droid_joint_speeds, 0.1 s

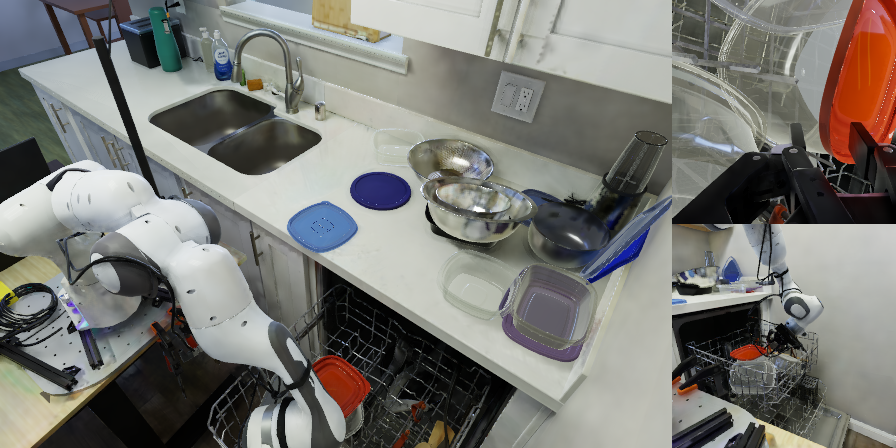R joints 8 67 -14 -84 66 115 -61, 595 108 -244, -16 67 -72, -18 70 69, 35. Camera 838 -208 776, -42 61 -67, 83 56 0

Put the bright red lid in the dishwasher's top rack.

[-0.01, -0.37, -0.12, -0.21, -0.17, -0.20, 0.09, 0.15]
